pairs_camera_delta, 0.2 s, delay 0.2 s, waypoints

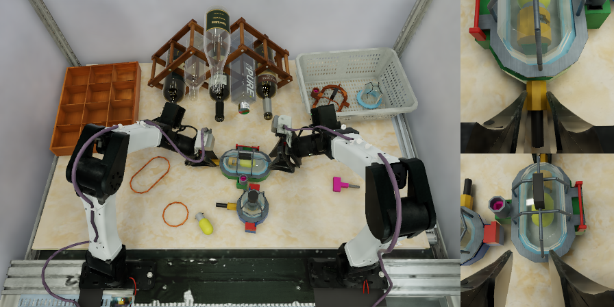R 119 18 971, -87 15 48, 15 -83 54, 38. L -50 24 1060, 89 32 33, -16 89 -43, 20. Camera 957, -4 -48 -87

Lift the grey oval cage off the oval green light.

R: position x=-23 y=-24 z=-16 rotation rx=+5.9 ry=-10.4 rz=+4.0 grip=-8 | L: position x=-5 y=+7 z=+1 rotation rx=-2.3 ry=-1.0 rz=+0.2 grip=-20
